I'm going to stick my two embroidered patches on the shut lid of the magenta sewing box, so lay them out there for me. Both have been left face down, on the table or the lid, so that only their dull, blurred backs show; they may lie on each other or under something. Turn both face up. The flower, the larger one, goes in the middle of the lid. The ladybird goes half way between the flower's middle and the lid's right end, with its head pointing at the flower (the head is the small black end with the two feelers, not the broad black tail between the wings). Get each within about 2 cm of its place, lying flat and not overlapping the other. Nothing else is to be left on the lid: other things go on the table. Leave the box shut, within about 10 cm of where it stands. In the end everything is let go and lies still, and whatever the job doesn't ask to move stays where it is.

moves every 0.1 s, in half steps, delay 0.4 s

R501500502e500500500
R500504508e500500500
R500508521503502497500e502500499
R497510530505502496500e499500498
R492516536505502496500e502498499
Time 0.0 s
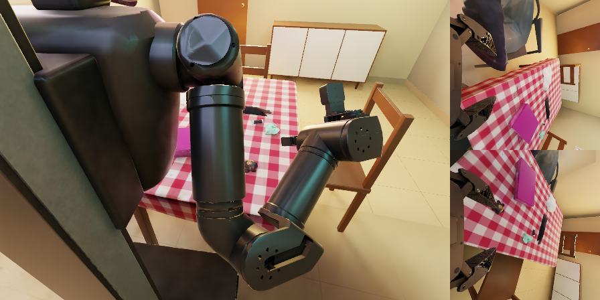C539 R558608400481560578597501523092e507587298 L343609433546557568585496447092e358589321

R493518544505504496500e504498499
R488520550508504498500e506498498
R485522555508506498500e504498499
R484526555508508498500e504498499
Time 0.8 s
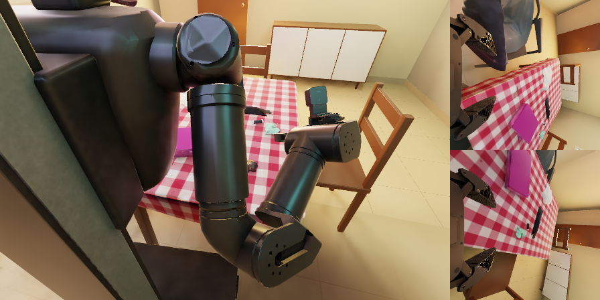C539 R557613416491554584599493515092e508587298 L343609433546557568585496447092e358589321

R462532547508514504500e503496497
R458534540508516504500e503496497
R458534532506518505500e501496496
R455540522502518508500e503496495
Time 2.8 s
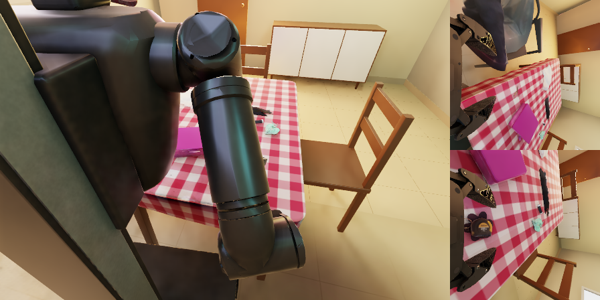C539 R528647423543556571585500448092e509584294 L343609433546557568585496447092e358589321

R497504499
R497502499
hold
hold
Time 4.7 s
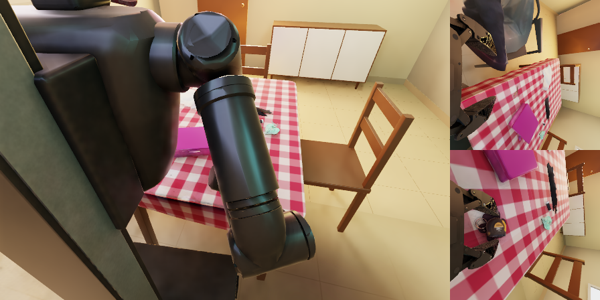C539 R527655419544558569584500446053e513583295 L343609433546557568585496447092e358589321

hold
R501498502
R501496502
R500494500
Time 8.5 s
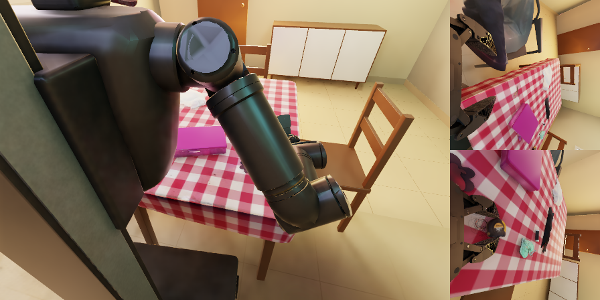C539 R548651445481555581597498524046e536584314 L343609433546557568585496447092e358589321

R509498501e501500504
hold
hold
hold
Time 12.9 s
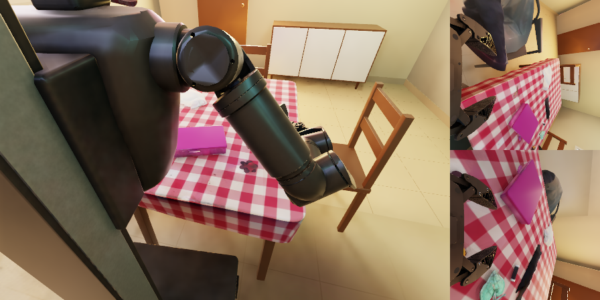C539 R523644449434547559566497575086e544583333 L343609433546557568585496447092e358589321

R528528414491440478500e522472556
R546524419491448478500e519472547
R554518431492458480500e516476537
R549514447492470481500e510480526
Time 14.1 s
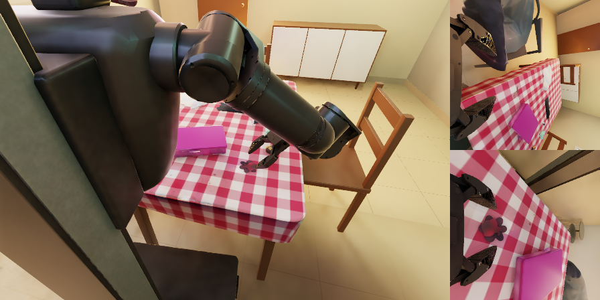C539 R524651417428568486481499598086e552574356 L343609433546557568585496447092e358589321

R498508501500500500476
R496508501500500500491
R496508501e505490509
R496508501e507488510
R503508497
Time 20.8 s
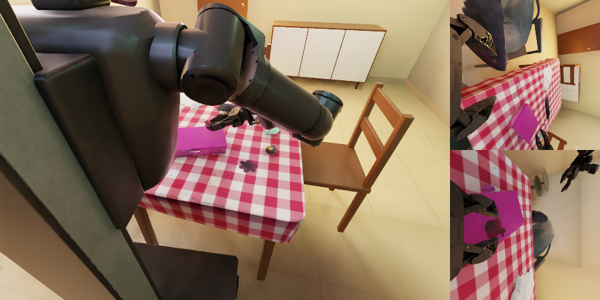C539 R481632461415544529532500595049e552571364 L343609433546557568585496447092e358589321

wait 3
R500500500473514508500
R500500500447528518500
R498492501443530520500
R501490504443530520500
R501488504443530520500
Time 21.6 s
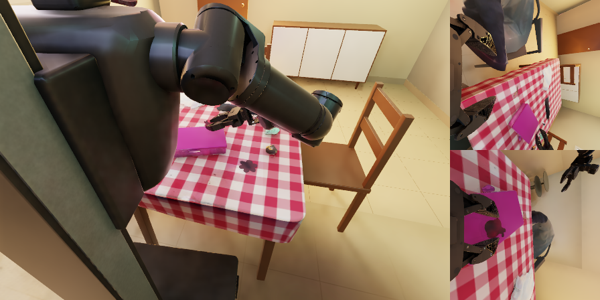C539 R480633460415544529534505594049e552571364 L343609433546557568585496447092e358589321

R502490506441532520500
R502492506441532520500
R502494508441532520500
R502494508441532520500
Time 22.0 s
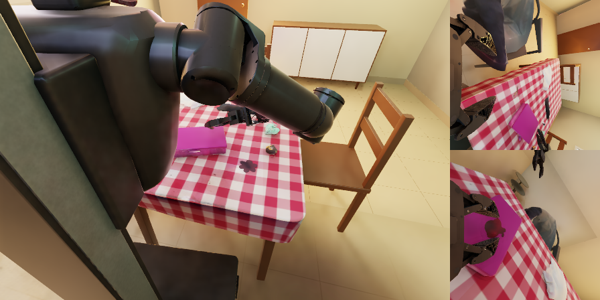C539 R480633460415544529549549572049e553569365 L343609433546557568585496447092e358589321

R505494509441532520500
R505494509442532522500
R505494509442532522500
R504496507441534520500
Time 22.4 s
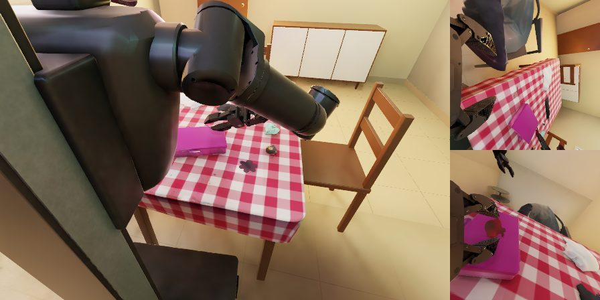C539 R480633459415545528551583523049e550570370 L343609433546557568585496447092e358589321

R504498507439534521500
R503504497438532521500
R503510495438532521500
R498510488436530522500
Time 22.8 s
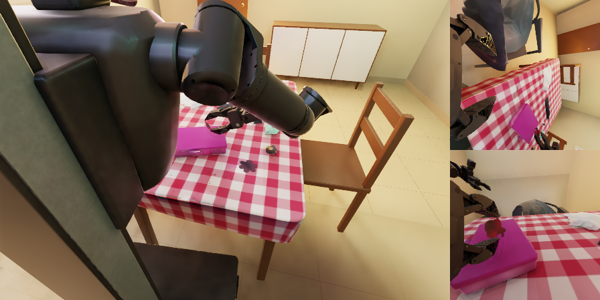C539 R480631461415545529537589473049e545573374 L343609433546557568585496447092e358589321

R497508484438528521500
R493504485439528521500
R494490495443534524500
R501492502456530522500
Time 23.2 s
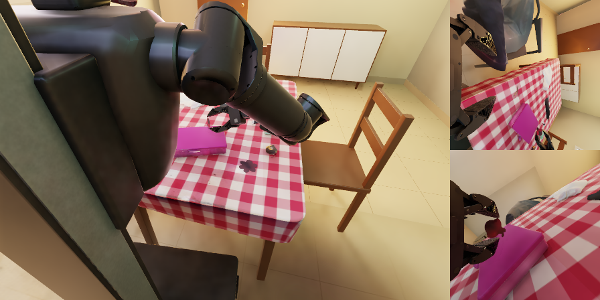C539 R481631462415544530514573434049e543577370 L343609433546557568585496447092e358589321

R505502503469522516500e456532480
R503514501468518512500e462524491
R503514501468518512500
R503512503472516511500
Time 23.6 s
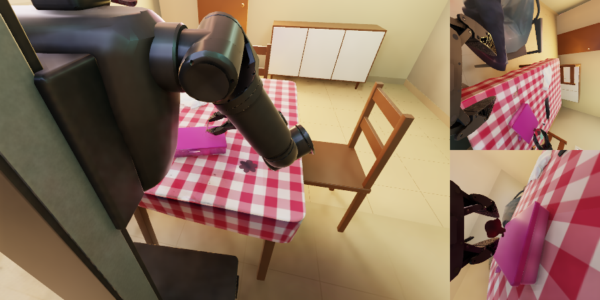C539 R480633460415545528487533407049e534589359 L343609433546557568585496447092e358589321

R502512499474514510500
R502508499483510507500e458518500
R503504501495504504500e456518501
R502502506
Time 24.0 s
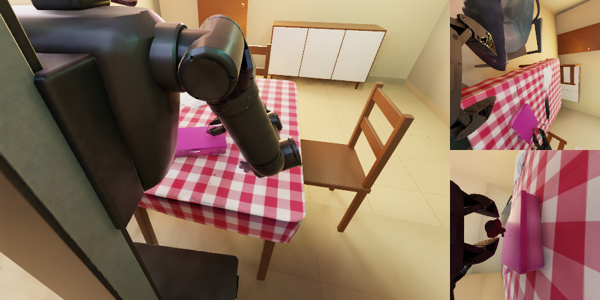C539 R480637460415545528473508404049e527593357 L343609433546557568585496447092e358589321

R507506502
R503504503
R503502503
Re489504499
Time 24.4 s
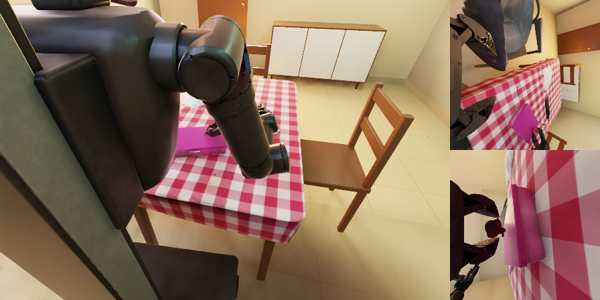C539 R480639460414544528469500405049e522596358 L343609433546557568585496447092e358589321

R503498501501502497516e487504500
R503496501500502500516
R504498499500500500512
R504500499500500500505
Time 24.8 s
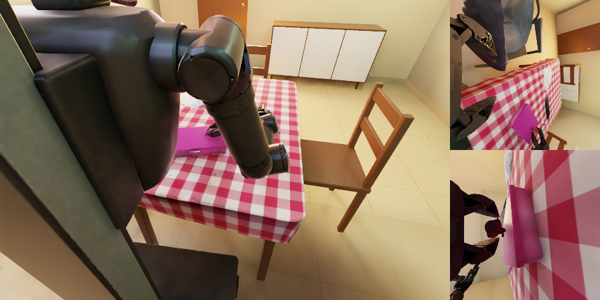C539 R480640460415544528469500405049e521596358 L343609433546557568585496447092e358589321

R503488501500500500522
R503476501499500498521
R503468501501500497516
R504470499502500499506
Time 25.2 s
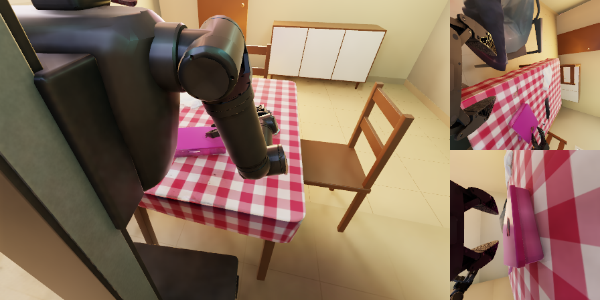C539 R480639460415544528469500405064e520596358 L343609433546557568585496447092e358589321

R504484499
R504494499
R504498499
hold
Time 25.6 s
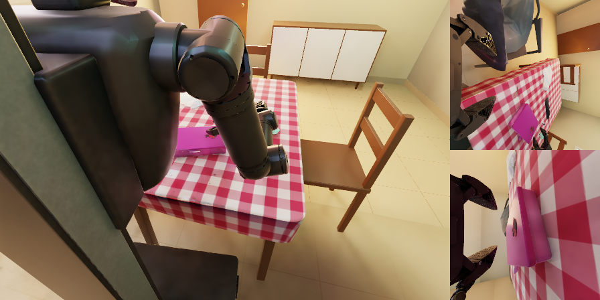C539 R480635460415544528469500405085e521596357 L343609433546557568585496447092e358589321

hold
hold
hold
hold
hold
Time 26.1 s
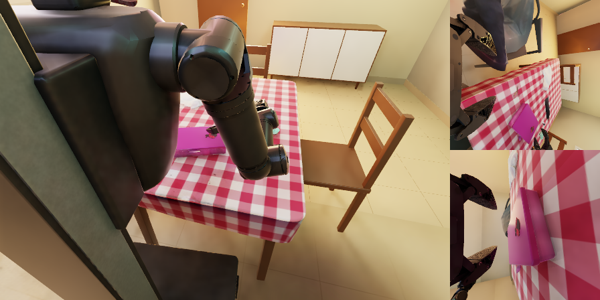C539 R480633460414543528469500405085e521596357 L343609433546557568585496447092e358589321

hold
hold
R500494500513494494500
R500488500528486489500
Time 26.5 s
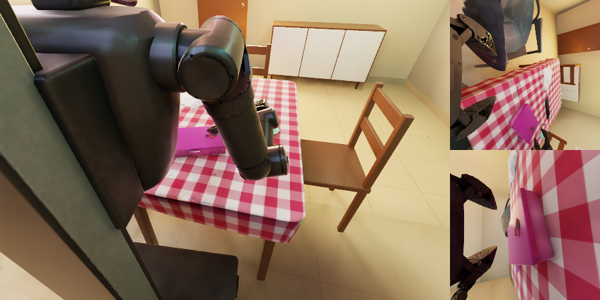C539 R481633460415544528469500405085e521596357 L343609433546557568585496447092e358589321

R502490499532484488500
R501494497530484489500
R502492499532482488500
R503492501532482488500
R503496501543478485500
R503502501557472480500
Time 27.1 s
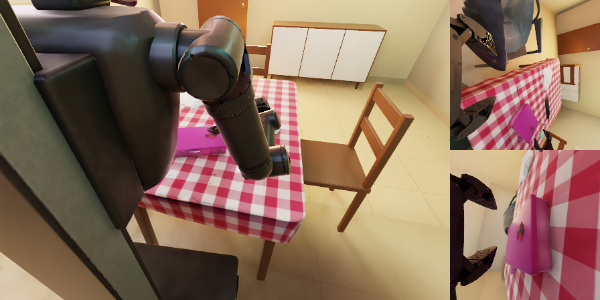C539 R480630460415544529480524405085e523595357 L343609433546557568585496447092e358589321

R504506501558470478500
R505506503558470478500
R506502505559470480500
R508502504557470480500
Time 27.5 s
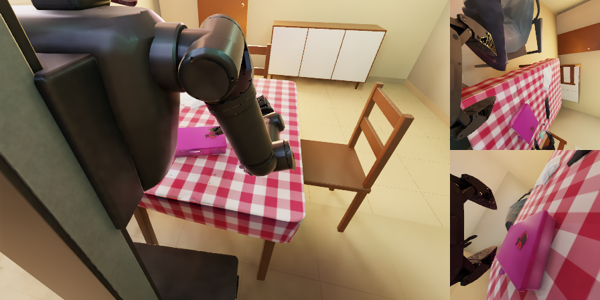C539 R480628460415543529501557418085e525593362 L343609433546557568585496447092e358589321

R509496508559470480500e523458554
R506488513559470482500e539466519
R510492505568466477500
R510496497577458472500e571468466
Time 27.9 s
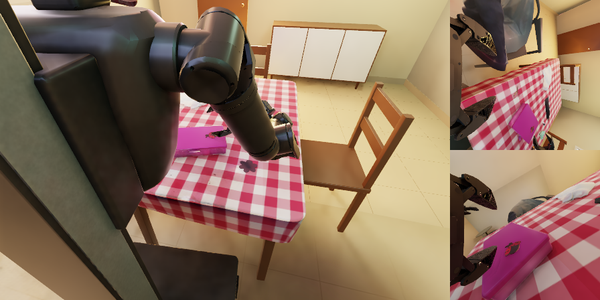C539 R480630459415545528526582448085e528588370 L343609433546557568585496447092e358589321

R508498491587452469500e581464452
R504500480594444465500e581464444
R492500467598436464500e572468442
R481500458592434465500e559474446
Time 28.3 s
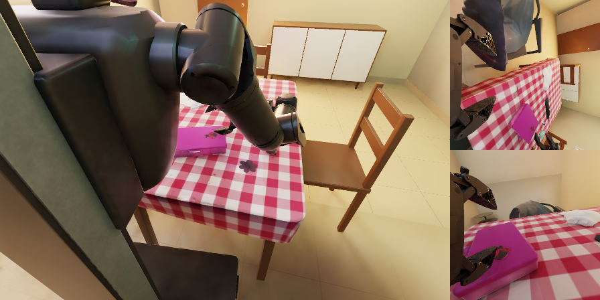C539 R480629463416543532541590485085e534582374 L343609433546557568585496447092e358589321

R478506455578442468500e540482454
R486514469559460473500
R497512484556468478500
R498510488558468478500
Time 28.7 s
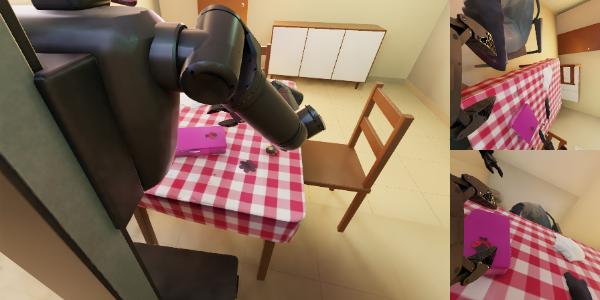C539 R482627464415542533553568550085e544578367 L343609433546557568585496447092e358589321

R500512487556468478500
R501510489556468478500
R506514492529482487500
R504512492503496497500
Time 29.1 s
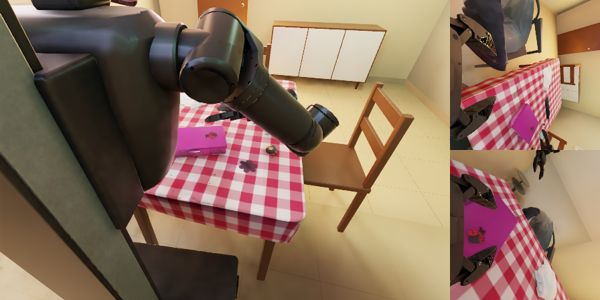C539 R481628462415543530544526586085e548577361 L343609433546557568585496447092e358589321

R501506497
R499502498
hold
hold
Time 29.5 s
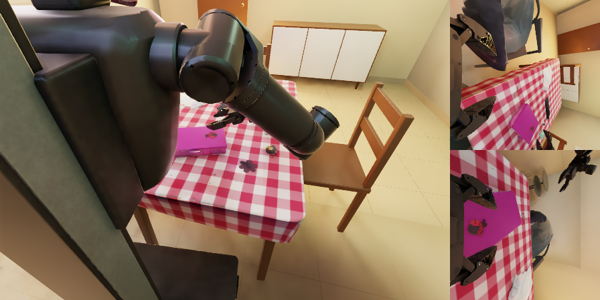C539 R481629461415544529532500595085e549577359 L343609433546557568585496447092e358589321

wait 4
R505506494e505498494
R516522478503506501500e514492477
R536540455503512503500e530480455
R552554430499516504500e540468440
R566554417499520504500e543456435
R577548409497524505500e544446434
R584538413497528505500e541442441
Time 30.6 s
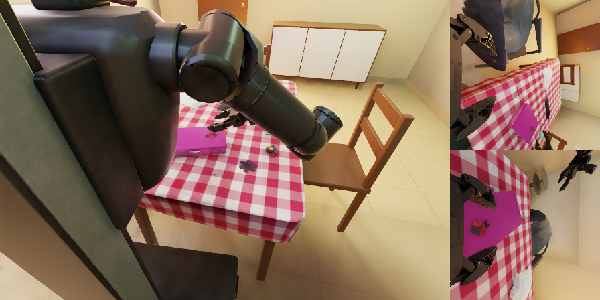C539 R484632457415541534536498593085e552575354 L343609433546557568585496447092e358589321

R583526422497526503500e533444452
R573518438496522501500e525452465
R548510460496514499500e514468479
R519508480497504499500e506486492
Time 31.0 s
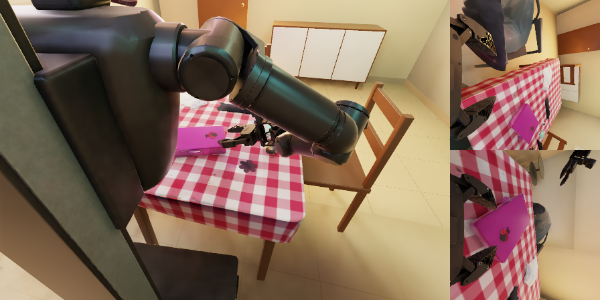C539 R499639442421536550553499585085e559566343 L343609433546557568585496447092e358589321

hold
hold
R503498503
R501498504
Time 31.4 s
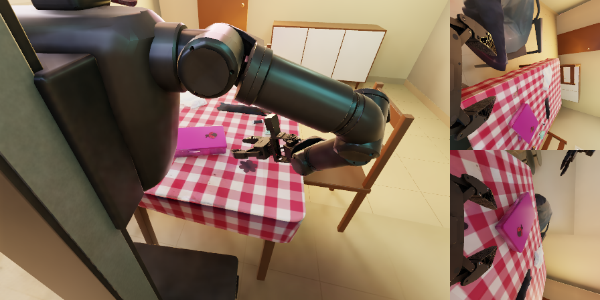C539 R509641433427537558562501578085e563559337 L343609433546557568585496447092e358589321

hold
hold
hold
hold
R515514487500508500500e500500492
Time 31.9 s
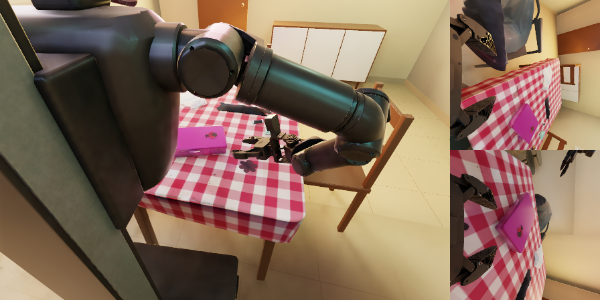C539 R509641433427537558562500578085e563559337 L343609433546557568585496447092e358589321

R548546458500524500500e495506476
R574576421496536499500e491510465
R563570420493528498500e492508467
R525536452494512500500e495504483
R503508489
hold
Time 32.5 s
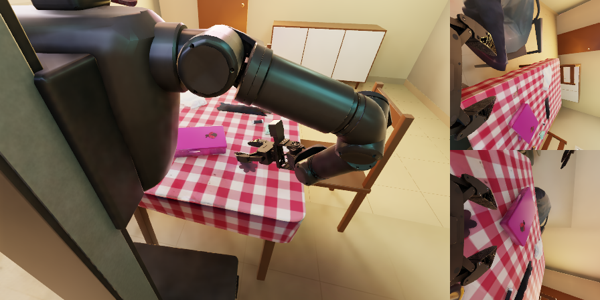C539 R519647428437535570574499567085e563559334 L343609433546557568585496447092e358589321

hold
hold
R497506499
R499512498
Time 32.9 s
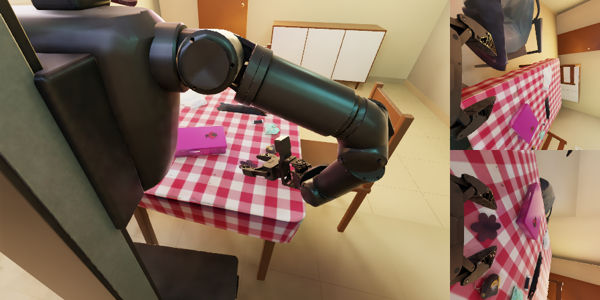C539 R522652422441537572577500563085e562560331 L343609433546557568585496447092e358589321

R501514497
R502512499
R500512500
R501508502
R501508502
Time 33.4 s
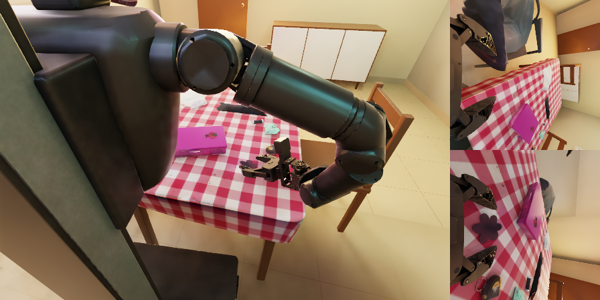C539 R522653422441537572577501563085e561562331 L343609433546557568585496447092e358589321

R501508502
R498508501
R498506501
R500506500
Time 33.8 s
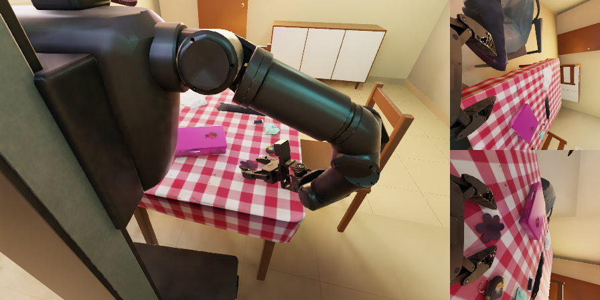C539 R522655422441537572577500563085e560564331 L343609433546557568585496447092e358589321

R500506500
R501506502
hold
R500502500
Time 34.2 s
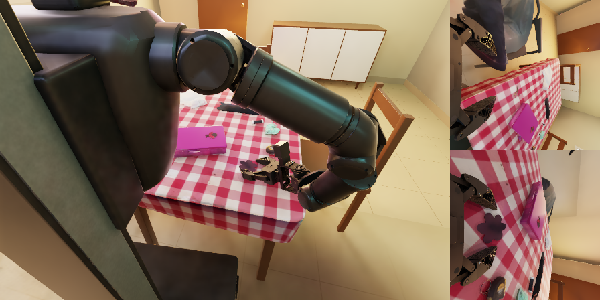C539 R522657422441537572577500563085e559565331 L343609433546557568585496447092e358589321

R498502501502498499494
R498502501502498499494
R500502500500500500488
R499502498497500499488
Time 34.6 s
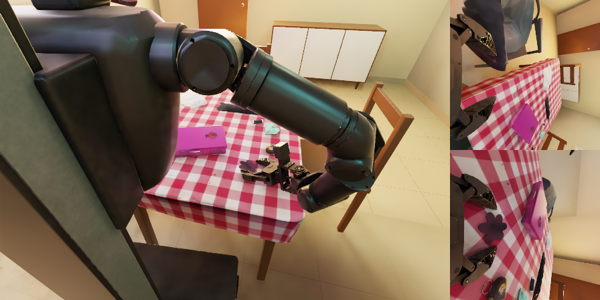C539 R522658422441537572578500563085e558566332 L343609433546557568585496447092e358589321

R499502498497500499488
R499504496500498500488
R501504496500500500488
R502506499497502499488
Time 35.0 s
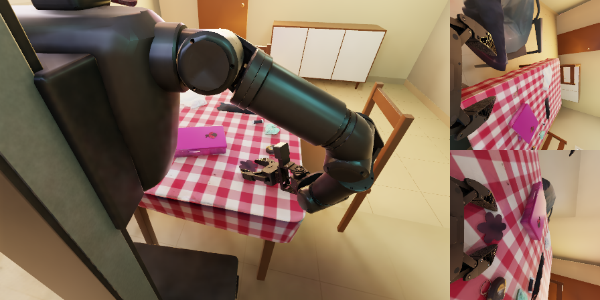C539 R522657422441537572577500563075e558567332 L343609433546557568585496447092e358589321

R501504497497500499494
R501502496497500499494
R501496496499500498494
R501490496500500500504
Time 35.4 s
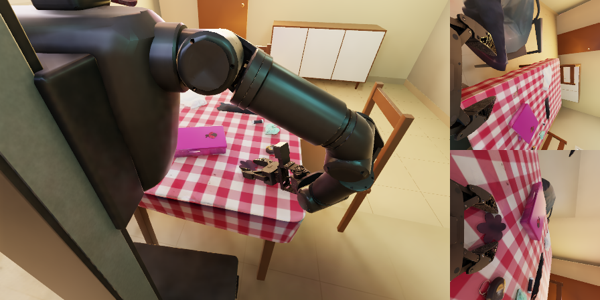C539 R522657422441536572577500563068e558566332 L343609433546557568585496447092e358589321

R499492498
R499492503
R499492503
R499492503
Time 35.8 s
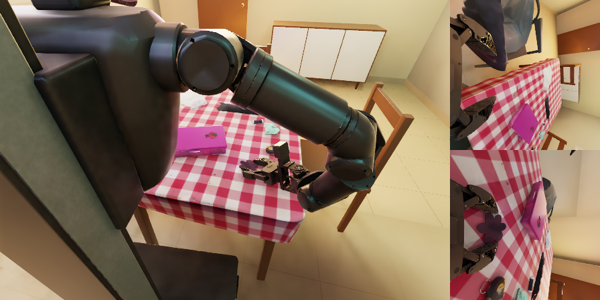C539 R522657422441537572577499563068e559566331 L343609433546557568585496447092e358589321

R499492503
R497492503
R499494503
R501496502
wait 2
R498488501500500500509
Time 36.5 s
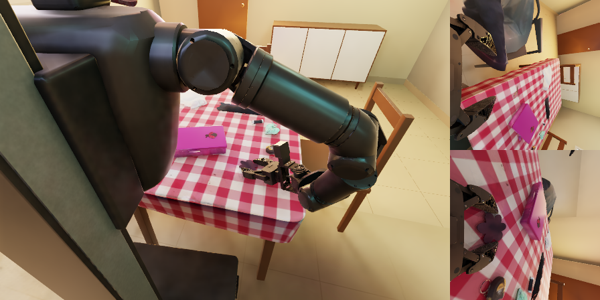C539 R522656422441537572577500564068e559565331 L343609433546557568585496447092e358589321

R498476501
R500482500
R500494500
hold
hold
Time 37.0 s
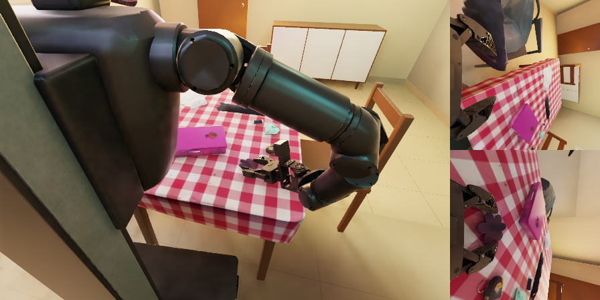C539 R522654422441537572577500563068e560563331 L343609433546557568585496447092e358589321

hold
R495494506e501496497
R477474522499504504500e506486494
R457444543500506508500e510476491
R436422551503506510500e514468490
R429412547503504510500e514466491
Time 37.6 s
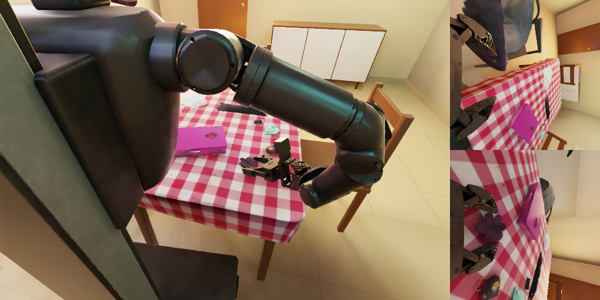C539 R522653422441537572577500563068e562560331 L343609433546557568585496447092e358589321

R428420533502498506500e510470493
R452442521e507480496
R480472508e504492499
R496494501
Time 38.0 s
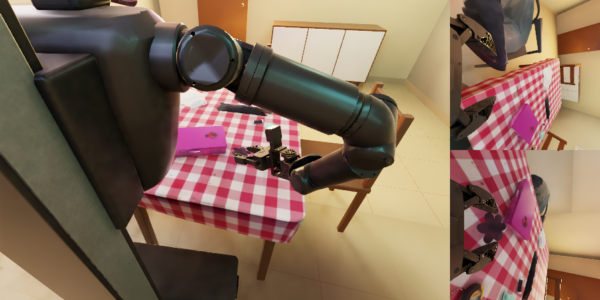C539 R511640431442535574580505560068e563556329 L343609433546557568585496447092e358589321

hold
hold
hold
R497500505e498506501
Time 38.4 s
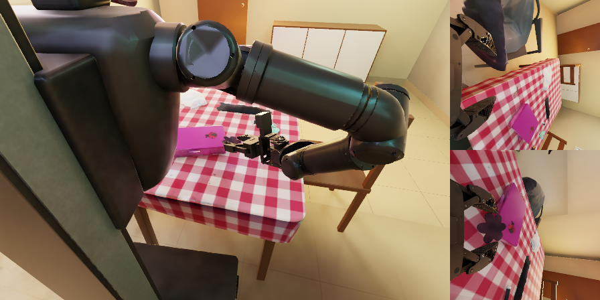C539 R505633433441533574579505561068e565553329 L343609433546557568585496447092e358589321

R490502514501502502500e495512506
R475500529501504504500e493522513
R461504537499504504500e491528519
R446498548499504504500e490532530
R432494557e490534541
R418488559501498504500e486536550
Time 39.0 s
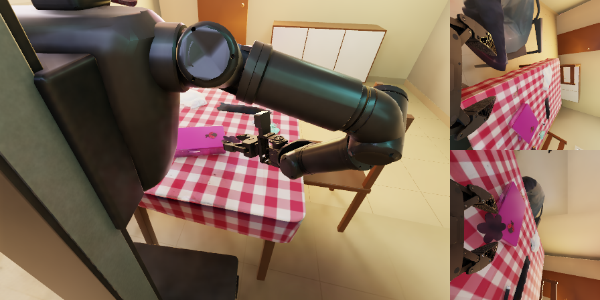C539 R503634436442533575580505559068e564555330 L343609433546557568585496447092e358589321

R409484557501496504500e487532559
R406482554502492499500e487524567
R407480550501490496500e488516571
R415478543503490495500e488510569
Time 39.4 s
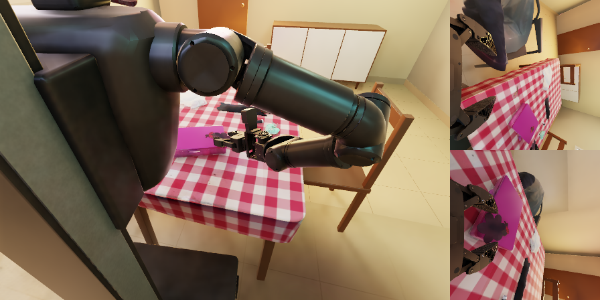C539 R491635446443534575581507558068e562561338 L343609433546557568585496447092e358589321

R423476534504488492500e488502564
R438484523503490491500e490498555
R453484519505492494500e493496544
R471492509501494496500e496496526
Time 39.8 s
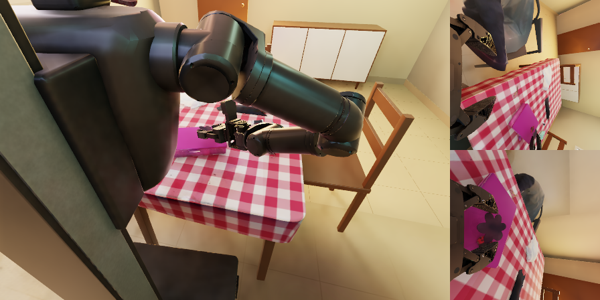C539 R475633455441535573579506561068e560565349 L343609433546557568585496447092e358589321

R489498504e497498511
R494496502
R496500499
R496500499
